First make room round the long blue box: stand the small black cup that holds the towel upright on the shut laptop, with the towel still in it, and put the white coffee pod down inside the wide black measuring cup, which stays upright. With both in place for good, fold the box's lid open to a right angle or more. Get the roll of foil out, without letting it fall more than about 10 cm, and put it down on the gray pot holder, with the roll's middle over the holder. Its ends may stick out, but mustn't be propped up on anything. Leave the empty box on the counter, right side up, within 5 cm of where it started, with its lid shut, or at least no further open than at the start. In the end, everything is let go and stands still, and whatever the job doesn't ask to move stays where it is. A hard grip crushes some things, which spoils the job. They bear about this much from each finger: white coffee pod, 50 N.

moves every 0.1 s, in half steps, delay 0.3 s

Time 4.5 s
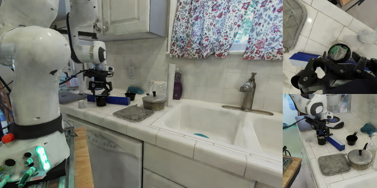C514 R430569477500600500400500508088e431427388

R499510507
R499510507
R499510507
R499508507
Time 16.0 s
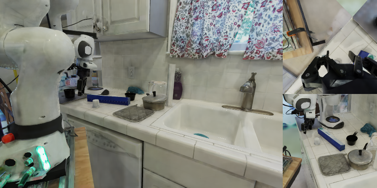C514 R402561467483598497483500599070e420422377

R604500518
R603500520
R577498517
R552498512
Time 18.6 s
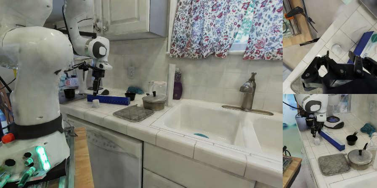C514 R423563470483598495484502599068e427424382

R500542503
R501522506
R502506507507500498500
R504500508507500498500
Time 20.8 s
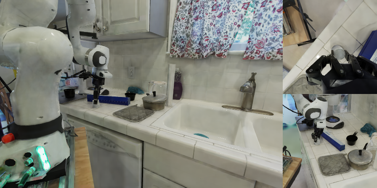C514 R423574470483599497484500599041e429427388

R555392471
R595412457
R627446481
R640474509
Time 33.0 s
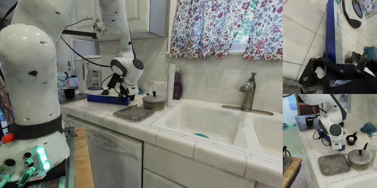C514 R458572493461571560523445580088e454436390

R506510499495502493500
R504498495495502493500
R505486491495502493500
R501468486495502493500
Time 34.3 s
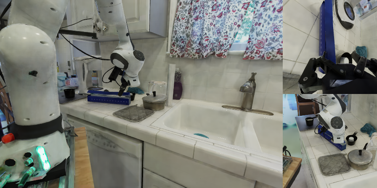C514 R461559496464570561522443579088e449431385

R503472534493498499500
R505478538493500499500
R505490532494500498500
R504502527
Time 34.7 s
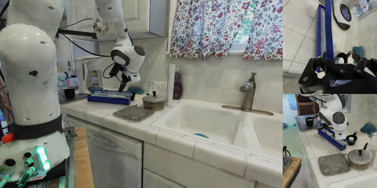C514 R461553500464571561522443579088e447430384

R501514511493500499500
R500518500493500499500
R495520481493500499500
R492520465
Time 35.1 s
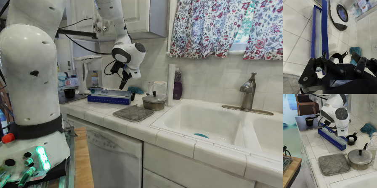C514 R462550504464571561522443579088e447430385

R507516459493500499500
R524512455492500501500
R555506449489500501500
R577502444485498503500
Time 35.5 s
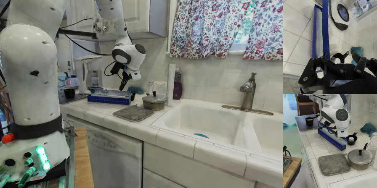C514 R462552502463571560523445580088e448431385

R587504442476498507500
R589504446474498510500
R564522457460498517491
R539542465449498521491
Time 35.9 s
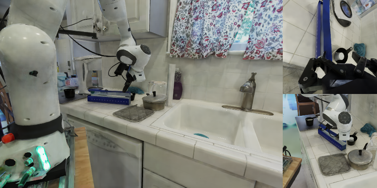C514 R470554496462573557523448582088e450431384

R516562474438498524486
R504574480434498526493
R499570486443498523491
R500562490452498515500
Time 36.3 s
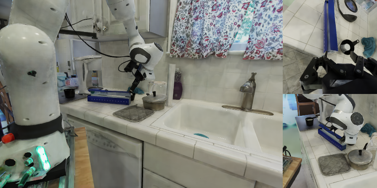C514 R480556488454578542525466591078e454433384

R505544497468500507500
R507526501479500501500
R507512501486500499500
R506506499488500495500
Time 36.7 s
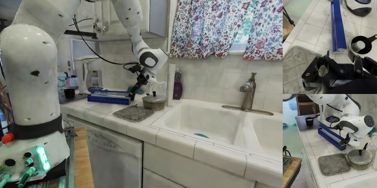C514 R479564484443579522526492596068e460440391

R504504498489500494500
R503506497491498495500
R500506497493498496500
R500504500
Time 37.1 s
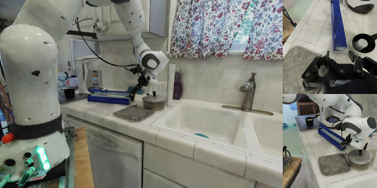C514 R479566485442579519527497596068e462443393

R501504498
hold
hold
hold
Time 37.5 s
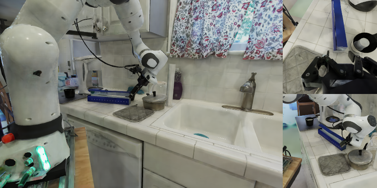C514 R479566485443581515526500597068e461443394

hold
hold
hold
R496490502516500493506
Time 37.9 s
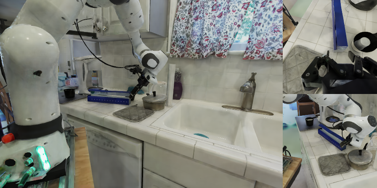C514 R480567484443581515526500597068e461443394

R492482504533500485506
R487472510553500479512
R479460503564500475507
R470456496565502471512
R462458492562502468506
R450472492547502474505
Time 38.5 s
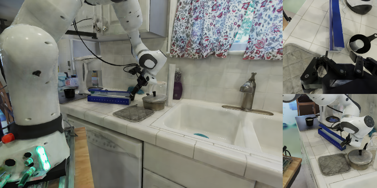C514 R479565490448579531524479595082e459440391

R440484494532502477500
R450494492520502482500
R462498489511504486500
R481496492506504489500
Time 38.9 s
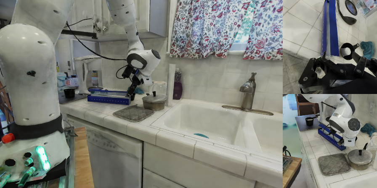C514 R473560493454573551521453586088e456435386

R494492498503504490500
R505484504502504491500
R508478512502506491500
R512474517501506493500
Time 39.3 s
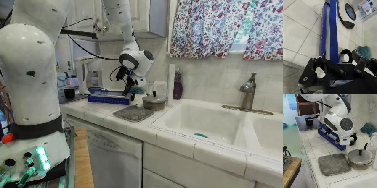C514 R467560495456571556519447583088e453433386

R512472523501506493500
R512474523498506493500
R512476523498504493500
R512482523497504495500
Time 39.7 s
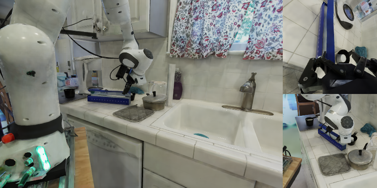C514 R467557498457570557518445582088e453433386

R513486521497504495500
R513494516497504495500
R511502509497504495500
R510510498497504497500
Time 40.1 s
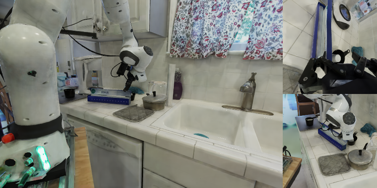C514 R468553503458570557518445581088e452433386

R509514489497504497500
R504516473497504497500
R500516459497504497500
R518514453494504498500
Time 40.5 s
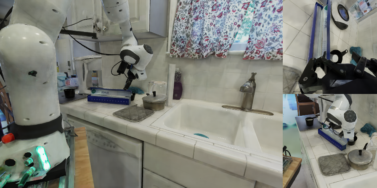C514 R468552505458570557518444581088e452433387

R539510449493504496500
R574504445488502498500
R594500440483502502500
R580512444467502509493
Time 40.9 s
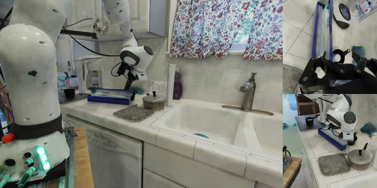C514 R469554502458571556519446582088e453433387

R556526451453502516493
R521544463439502520488
R497560472433502522493
R488560483438502519490
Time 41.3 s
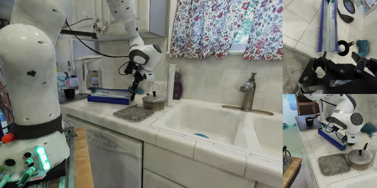C514 R481555494457576548519456588084e455434386

R489556488447502514500
R495538496467502509500
R502522501483502504500
R506508502493502502500
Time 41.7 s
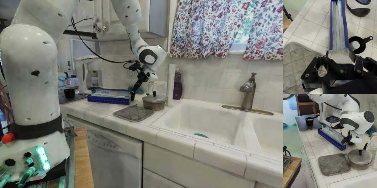C514 R481561487448583521521489597071e459440391

R506500502
R504496501
hold
hold
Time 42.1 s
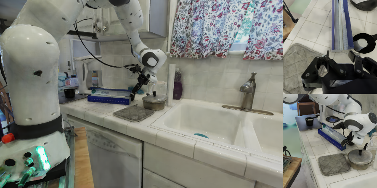C514 R480566487445583513522499598069e461444395

hold
hold
hold
hold
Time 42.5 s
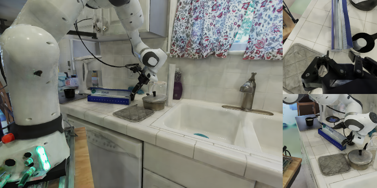C514 R481565487445583513522500597069e461444395

hold
R492514504
R484528507
R477542509500500503500
R473552511502500504500
R471556513503502505500
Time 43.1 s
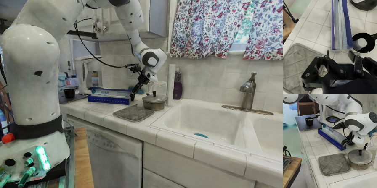C514 R480566487445583512522500598069e461445396

R470556517506502505500
R472546518509504505500
R475536518509504505500
R482520516510504503500
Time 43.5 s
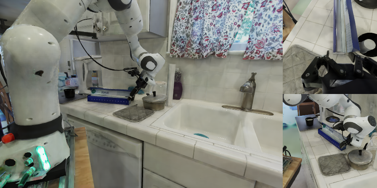C514 R476572486443582509521503598069e462447398

R489510517510504503500
R493502515512502502500
R496500515512502502500
R496498515510502500500
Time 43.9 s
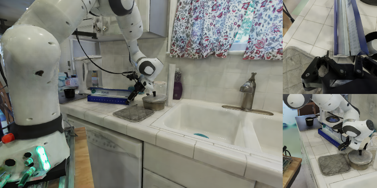C514 R473578487442581509521504598069e463450400

R496498515510504500500
R495500512507502501500
R495502503
hold
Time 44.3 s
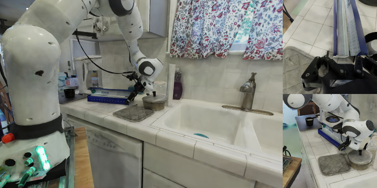C514 R473578488441580511521503598069e463450400

hold
hold
hold
hold
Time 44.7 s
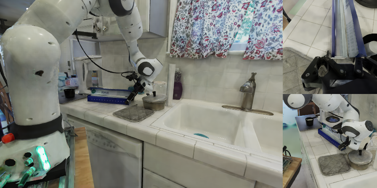C514 R472578489441580513522500598069e463450400

hold
hold
hold
hold
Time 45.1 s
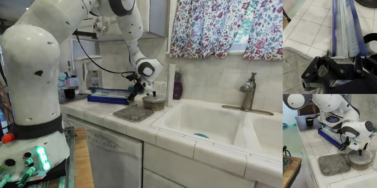C514 R472578489441580513522500598069e463450400

hold
R501498498500500500491
R501496498500500500491
R501498498500500500484
R501498498500500500491
R500498500500500500484
R500496500500500500491
R500498497500500500460
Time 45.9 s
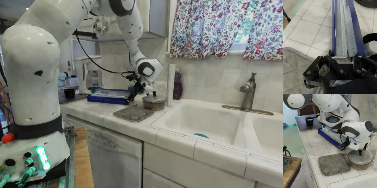C514 R472578489441580513522500598051e463450400

R497498495500500500460
R494476492504500501460
R488454490507500501460
R484420492513498503490
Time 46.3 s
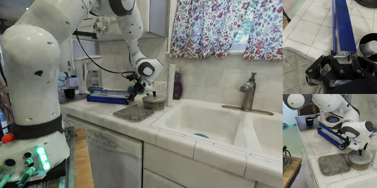C514 R472578489441580513522500598045e463450399

R479392493520496504490
R477386494535488508490
R475392492547482513490
R477416487554478516490
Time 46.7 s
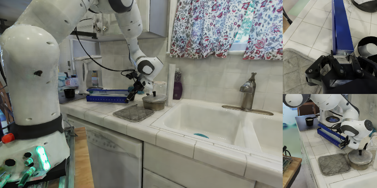C514 R471573489441579516522496598045e462447397

R483438483556474517490
R486460483557472519490
R489472485558470517490
R489478488561470511490
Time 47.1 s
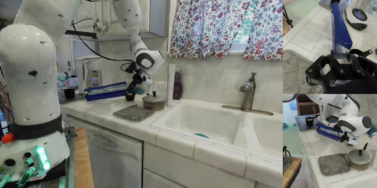C514 R469559489436571529514474596045e461440390

R489484494562472507490
R488486495562474500490
R488486495563476495490
R488486493565478494490
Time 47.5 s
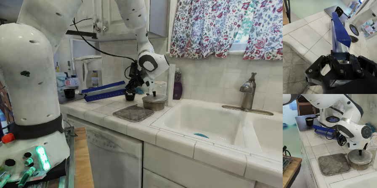C514 R468556486428558538503447585045e465440385

R490488490564478491490
R489484485563480492490
R491482482562480491490
R501456480546492494490
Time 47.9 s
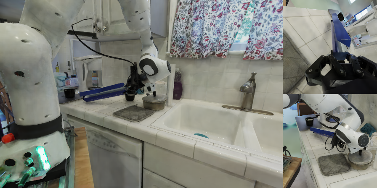C514 R467555485425548546491424564045e469441382

R514430480530504499490
R546434463517514501490
R573442443512516502490
R592456423510518503490
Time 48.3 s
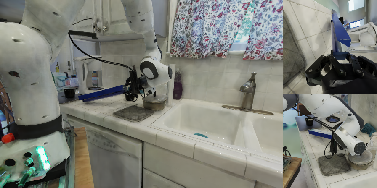C514 R467554482424539553482410540045e471441378

R602468411509518505490
R603476409509518508490
R602480411509518508490
R600480414508516506490
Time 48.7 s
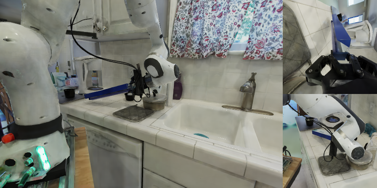C514 R478549474430537561484409537045e471438372

R598482415508514506490
R598482415508514506490
R603482416507512504490
R606488419507510504490
